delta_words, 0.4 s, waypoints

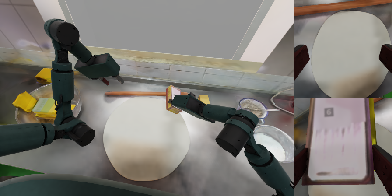R 123 480 360, -43 64 64, 81 58 -4, 58. L -150 429 449, 38 90 19, 91 -33 -24, 72. Base. Head 10 50. Camera 648, -1 77 64, 100 1 0

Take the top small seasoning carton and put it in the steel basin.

R left 47 up 5 near 20 tipaway 2 ccw 2 tipleft 9 close 15 L right 106 up 2 near 32 tipnear 4 ccw 5 tipright 17 close 1 B500500500 E499500
